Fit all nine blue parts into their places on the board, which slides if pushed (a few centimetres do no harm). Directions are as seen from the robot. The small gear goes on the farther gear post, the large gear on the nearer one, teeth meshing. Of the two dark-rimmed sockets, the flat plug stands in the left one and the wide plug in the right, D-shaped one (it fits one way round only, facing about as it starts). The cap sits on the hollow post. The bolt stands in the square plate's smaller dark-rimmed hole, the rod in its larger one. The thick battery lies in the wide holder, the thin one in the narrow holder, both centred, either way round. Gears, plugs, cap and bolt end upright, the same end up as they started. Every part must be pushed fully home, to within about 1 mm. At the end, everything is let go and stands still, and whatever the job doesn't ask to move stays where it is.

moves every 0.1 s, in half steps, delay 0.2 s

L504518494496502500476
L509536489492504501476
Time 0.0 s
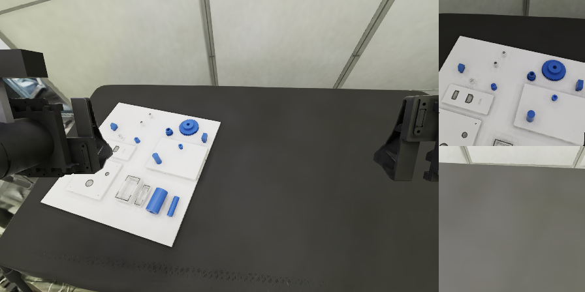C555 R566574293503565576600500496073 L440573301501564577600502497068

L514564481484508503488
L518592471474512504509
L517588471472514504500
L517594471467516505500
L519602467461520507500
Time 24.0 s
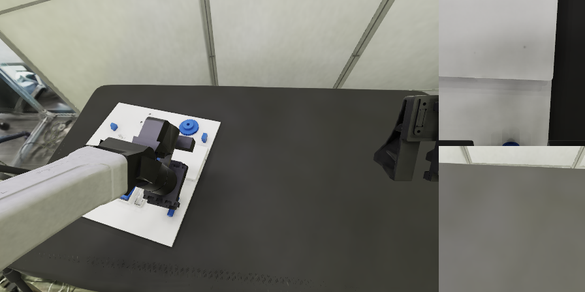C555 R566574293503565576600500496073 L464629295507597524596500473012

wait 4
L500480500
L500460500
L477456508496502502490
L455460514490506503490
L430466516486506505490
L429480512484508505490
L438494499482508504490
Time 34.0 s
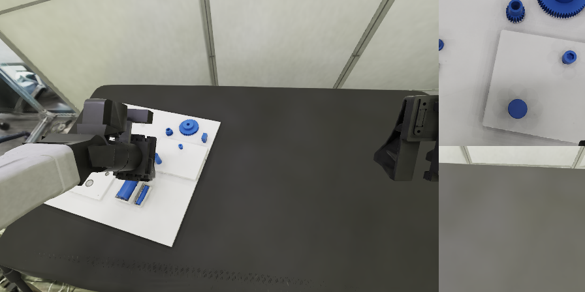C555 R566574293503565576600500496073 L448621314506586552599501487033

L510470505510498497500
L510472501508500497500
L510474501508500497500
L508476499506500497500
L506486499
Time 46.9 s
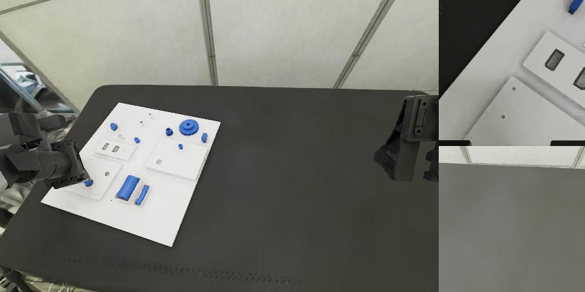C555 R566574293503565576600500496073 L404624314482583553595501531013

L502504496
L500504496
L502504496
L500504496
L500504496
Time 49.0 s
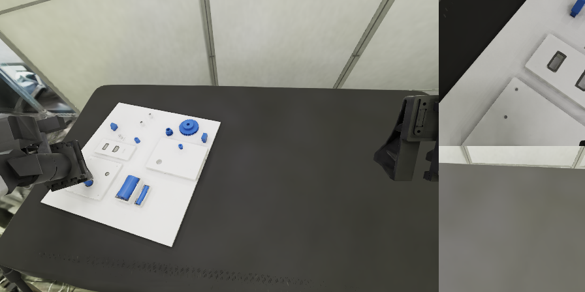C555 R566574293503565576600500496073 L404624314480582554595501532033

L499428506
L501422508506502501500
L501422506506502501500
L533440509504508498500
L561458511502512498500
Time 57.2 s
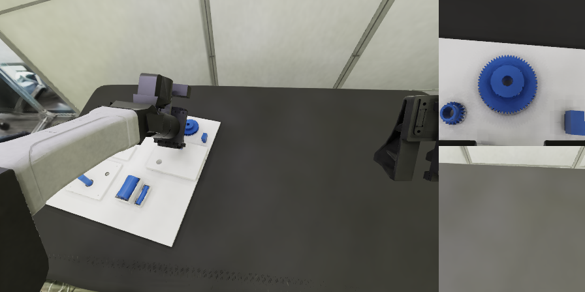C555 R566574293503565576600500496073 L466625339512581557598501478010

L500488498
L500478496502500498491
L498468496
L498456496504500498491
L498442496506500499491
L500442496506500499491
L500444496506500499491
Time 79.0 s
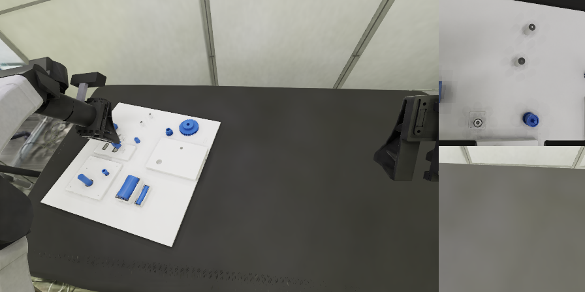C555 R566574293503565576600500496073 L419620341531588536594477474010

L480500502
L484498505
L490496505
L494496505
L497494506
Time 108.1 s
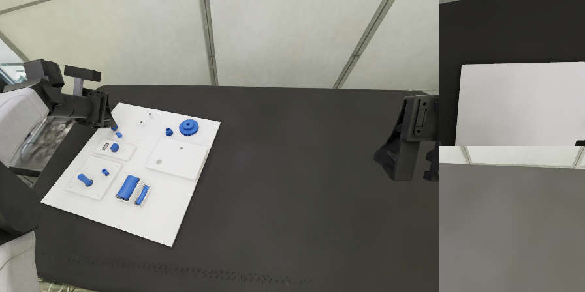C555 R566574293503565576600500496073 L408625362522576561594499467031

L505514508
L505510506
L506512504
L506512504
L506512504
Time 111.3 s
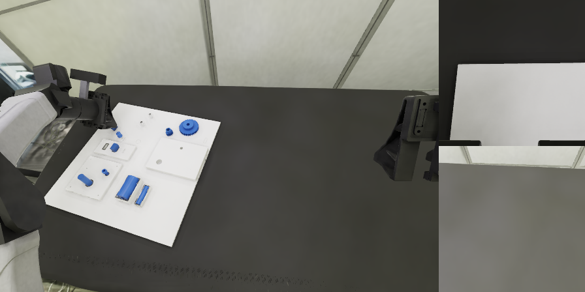C555 R566574293503565576600500496073 L409628363520576562595500468007

L500496498
L500496498
L500496498
L500496498
L500496498
L500496500
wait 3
L500496500
hold
L500476500
L500456500
L496456480493500491494
L493460463487498483494
L494476447476498474494
L490490435469498467494
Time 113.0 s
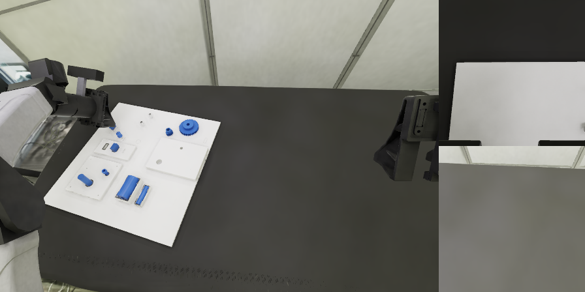C555 R566574293503565576600500496073 L409623361523577559595497468007

L494502455476498474494
L502536448474498476494
L513566439468500475494
L515566445472500478494
L512548459479500482494
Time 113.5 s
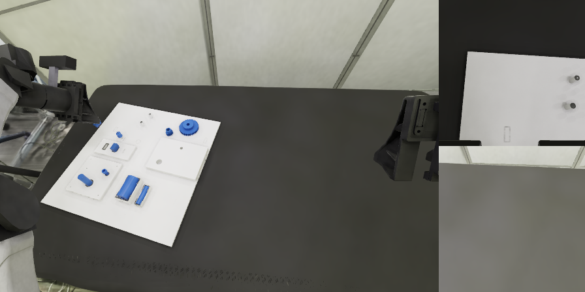C555 R566574293503565576600500496073 L406615352531579552594482471007

L503538470485500487494
L496522480493500491494
L493518485499500494494
L495520486
L493512491
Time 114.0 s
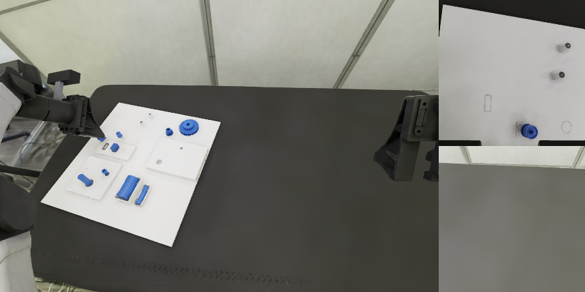C555 R566574293503565576600500496073 L408621345538582543592471474007

L489498507512500501494
L487488517516500503494
L486486523514500503494
L488490521512500503494
L490494519510500503494
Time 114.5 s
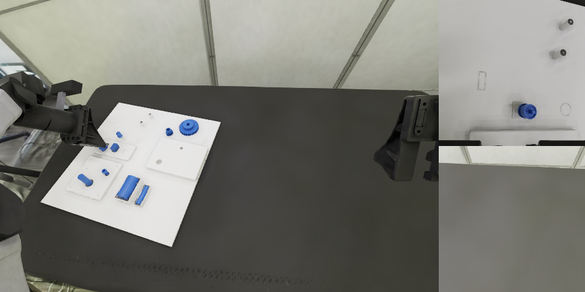C555 R566574293503565576600500496073 L408623341539583540592469475007

L490494519510500503494
L490496517510500503494
L493496511508500501494
L495498508
hold
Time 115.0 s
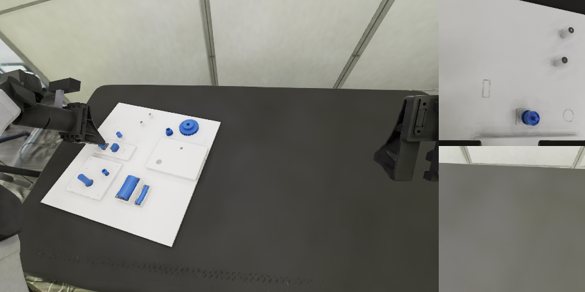C555 R566574293503565576600500496073 L407623343538581544592471473007

L502500496
L504500494
L504500494
L502500496
hold
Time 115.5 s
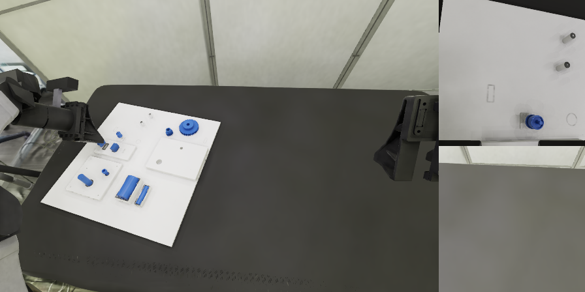C555 R566574293503565576600500496073 L407623344538581545592471473007

hold
L500506498
L500512498496500500494
L500518498
L500522500
L500526500
L498530500494500499494
L498530498
L500528498494500499494
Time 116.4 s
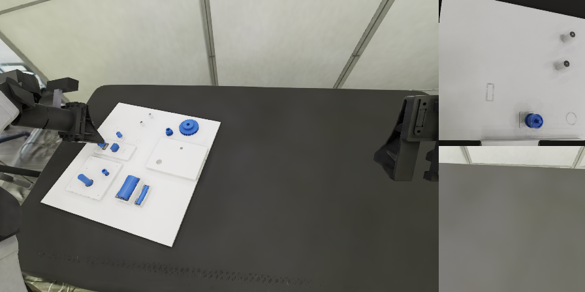C555 R566574293503565576600500496073 L407623344538581545592471473007

L500528498494500499494
L500528498494500499494
L500528498494500499494
L500528498494500499494
L500528498494500499494
L500526498
L498520498
L498508500
L498506498
L498506496
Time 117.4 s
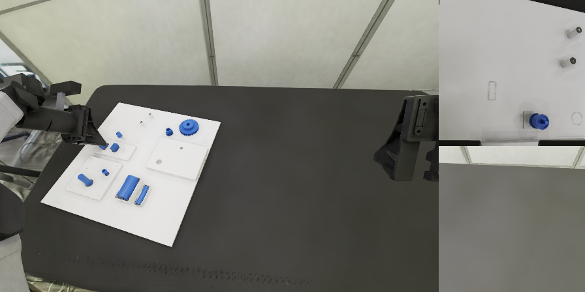C555 R566574293503565576600500496073 L406626344539581544592470473007

L498504496
L500504496
L500504496
L500504496
L498504496
L498504496
L498504496
L500504496
L498504500
L494504501502500500493
L494504505
L493504509506500501494
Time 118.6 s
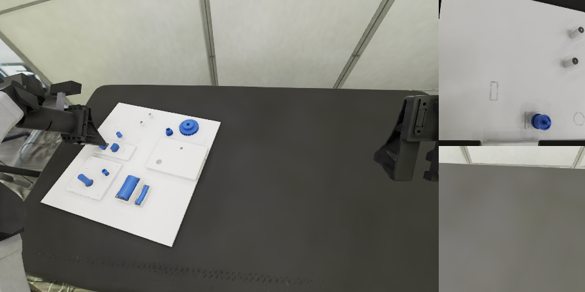C555 R566574293503565576600500496073 L406626344539581543592471474007

L493504511506500501494
L491506515508500501493
L491506515508500501494
L491506515508500501494
L493506513506500501494
L491506513506500501494
L493504511506500501494
L493504511
L493504509
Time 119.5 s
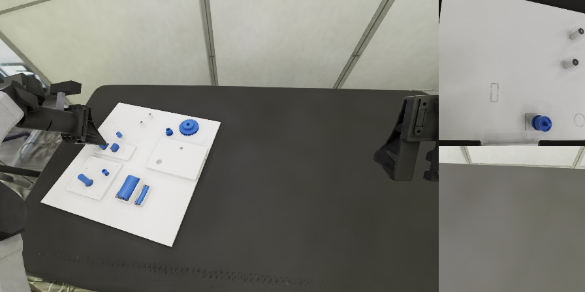C555 R566574293503565576600500496073 L406626344539581544592470473007

L491504507
L493502507
L493500507
L493500507
L493500507
L493500507
L494500505
L494500505
L494500505
L494500505
L494500505
L496500506
L496500506
L494502503504500504494
L492504501503500506494
L492506499509500513494
L492506497512498521494
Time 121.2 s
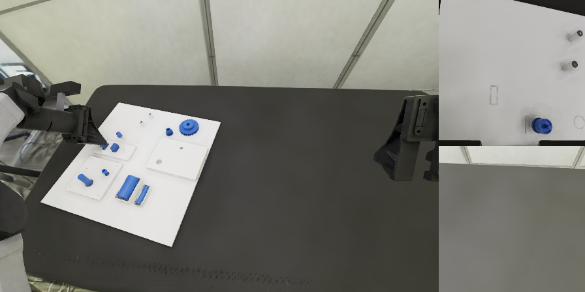C555 R566574293503565576600500496073 L406626345541579545591469472007

L492506497516498527494
L492506497515498531494
L492506495515498533494
L495506494515498531494
L497506494514498529494
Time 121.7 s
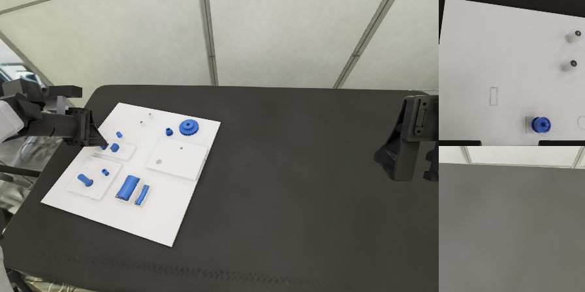C555 R566574293503565576600500496073 L407626344532577555594482470007

L499506492512498527494
L503506492506498521494
L507506493503500514494
L509506491499500510494
L513504491497502506494
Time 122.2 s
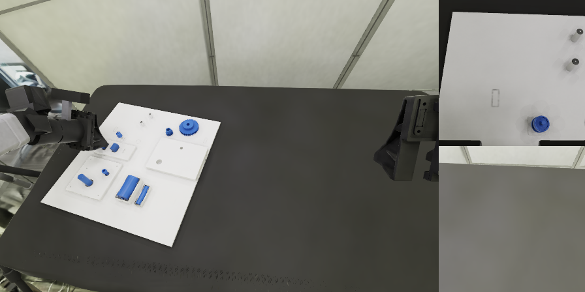C555 R566574293503565576600500496073 L407627344522574563595497470007

L511504491496502506494
L511506491496500504494
L509506491496500504494
L509506491496500504494
L507504491496500504494
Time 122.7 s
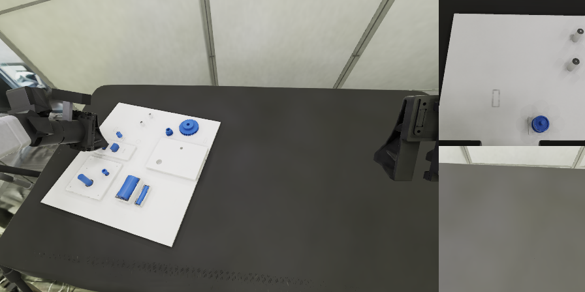C555 R566574293503565576600500496073 L407627344522574564595498470007

L507506491496500504494
L509506491496500504494
L509506491494500503494
L509506491494500503494
L507504491494500503494
L507506489494500503494
L509504491494500503494
L509504491494500503494
L506500495498500502527
L504494498500500498527
L504494498500500498526
L521496486495504492500
L528496478491506491500
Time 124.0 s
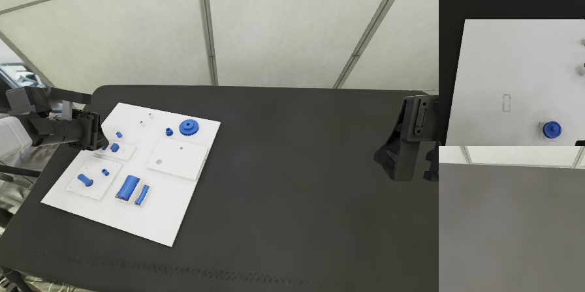C555 R566574293503565576600500496073 L404627346517572567596504472037

L528496478491504491500
L528496478491504491500
L528496478491506489500
L528496478491504491500
L524486480491504491500
L520476480491504491500
L518464479491502491500
L518452479491502491500
L515442485495502494500
L513432491
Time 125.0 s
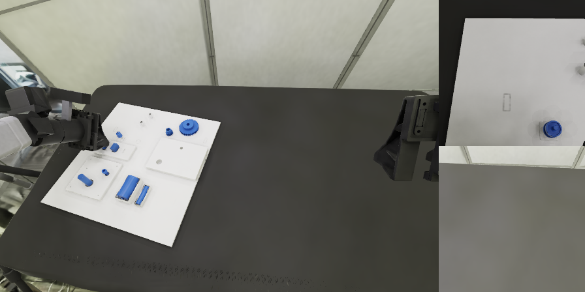C555 R566574293503565576600500496073 L405627345519574564596501471036

L541430495502500496500
L570428498504498496500
L566436498504498496500
L579448497506494497500
L577462497506488497500
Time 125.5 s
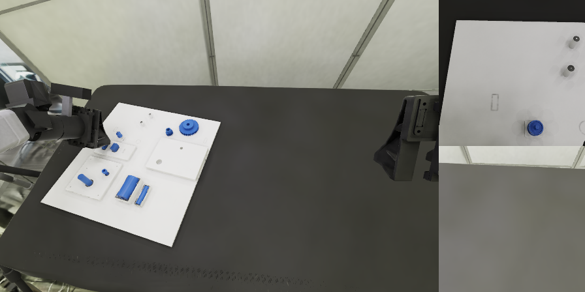C555 R566574293503565576600500496073 L412621344520575563595500470036

L577470495504482496500
L580468501506480497500
L586460507510480499500
L584458507512478499500
L578458507512478497500
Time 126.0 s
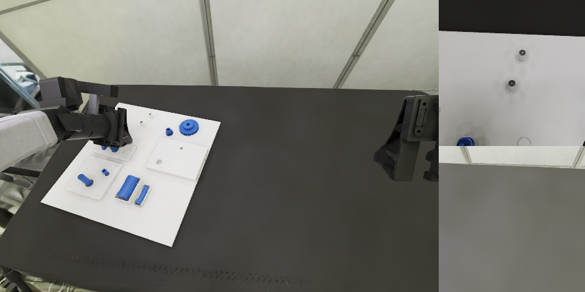C555 R566574293503565576600500496073 L429622343517575564597499474036

L568460508512478497500
L556462507512480497500
L546462506510482497500
L530462503508486497500
L524462502508488497500
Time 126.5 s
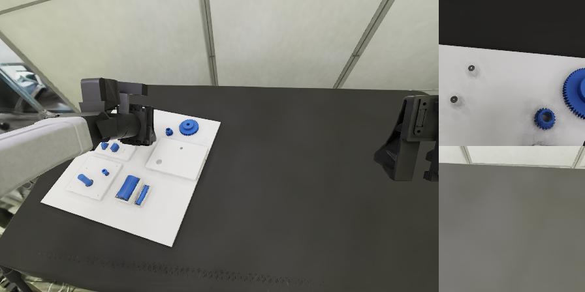C555 R566574293503565576600500496073 L445622344512573568598501481036

L522464500506490497500
L522464498506492497500
L524464498506494497500
L524466498504494496500
L522466498504494496500
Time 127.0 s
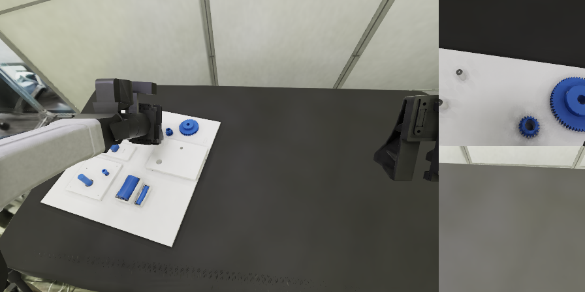C555 R566574293503565576600500496073 L449622345509571570599501485036

L520466498504494496500
L518466498504496496500
L512466499504496496500
L508466499504496496500
L504466498504496496500
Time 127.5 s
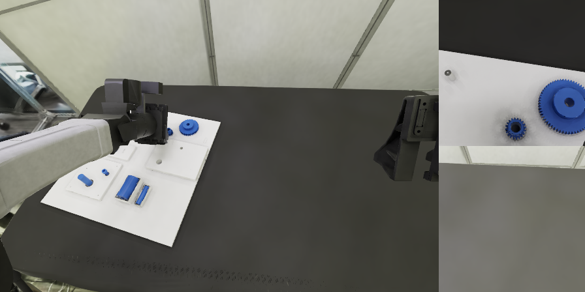C555 R566574293503565576600500496073 L452622345508571570599501487036

L506466499504498496500
L506466499
L506468499
L504476498
L502490496
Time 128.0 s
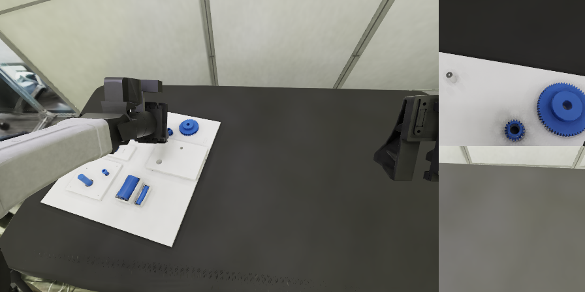C555 R566574293503565576600500496073 L452619345508570571599500488036

L500504496
L500508496
L500506498
hold
hold
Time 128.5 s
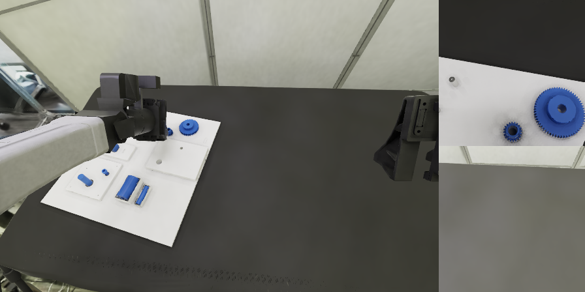C555 R566574293503565576600500496073 L452617344508570571599500488036

hold
hold
hold
hold
hold
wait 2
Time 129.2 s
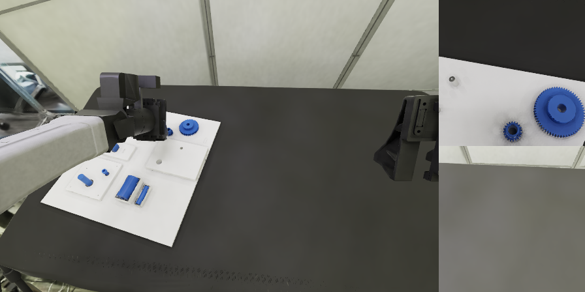C555 R566574293503565576600500496073 L452617345508569571599500488036

hold
L502506522
L504510543
L505512541
L504528528
L503540514494500501500
L503544516494500501500
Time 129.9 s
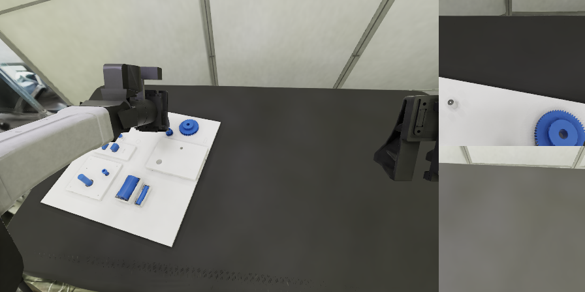C555 R566574293503565576600500496073 L453616352508567573599500488036

L503540516494500501500
L503530514
L503524508
L502524502
L502530500
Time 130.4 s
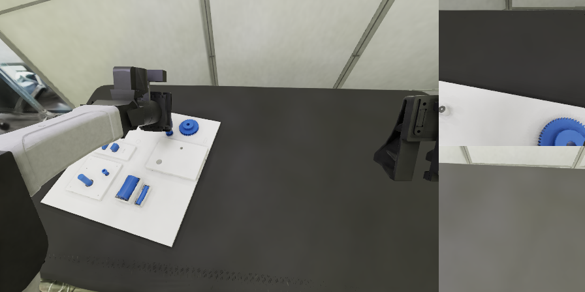C555 R566574293503565576600500496073 L454621356508569572599500488036

L502534502
L504532504
L504526504
L502518504
L502512504
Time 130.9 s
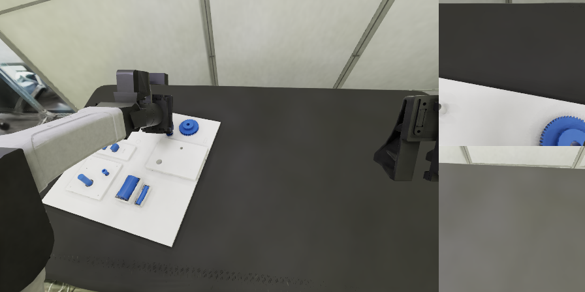C555 R566574293503565576600500496073 L454625355508570571599500488036

L502510504
L502510502
L502510502
L502512500
L502512498
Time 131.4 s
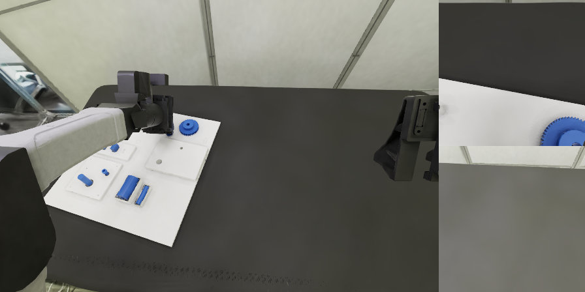C555 R566574293503565576600500496073 L454624356508569572599500488036

L502512496
L500508496
L498506496
L498506496
L498506496
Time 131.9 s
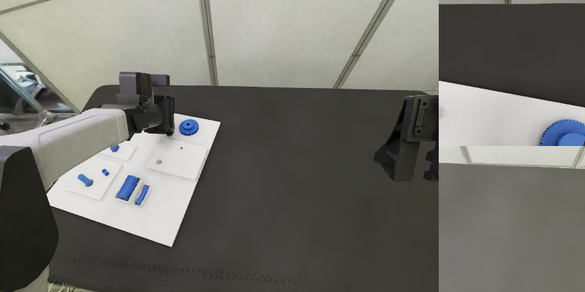C555 R566574293503565576600500496073 L454625356509569572599500488036

L498504496
L498504496
hold
hold
hold
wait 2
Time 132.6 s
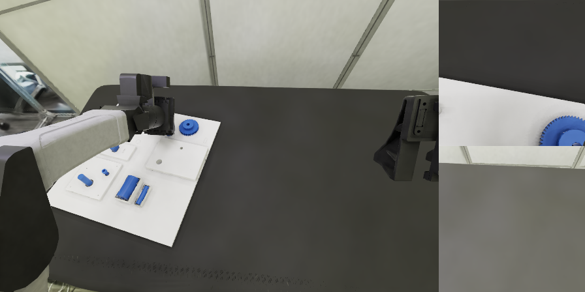C555 R566574293503565576600500496073 L454626356508570571599500488036

L500498500500500500465
L500498500500500500465
L500498500500500500479
L500498500500500500488
L500498500500500500488
L500498500500500500488
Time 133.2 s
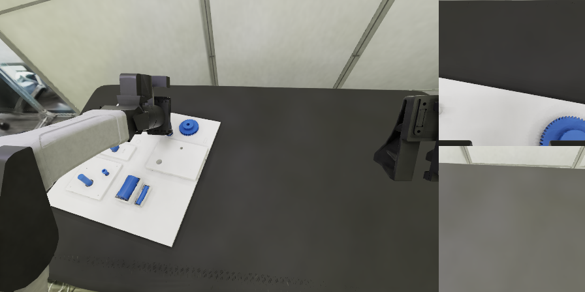C555 R566574293503565576600500496073 L454626356508570571599500488013

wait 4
L500480500
L500458500
L483452515508496499490
L467444529516492499490
L454442546528488498490
L441438561538482497490
L436440567540482497490
L443450559534484499490
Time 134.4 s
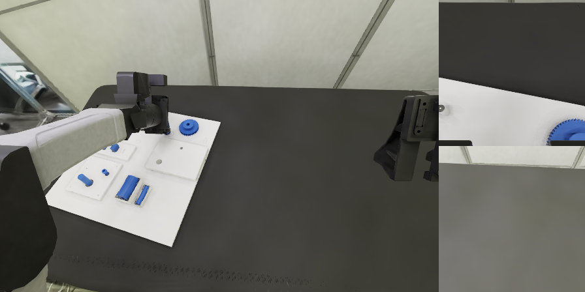C555 R566574293503565576600500496073 L450624359506566575600501492013

L456458550528488498490
L466468543522492498490
L479480532516494497490
L480486528512496497490
L482486529508498499490
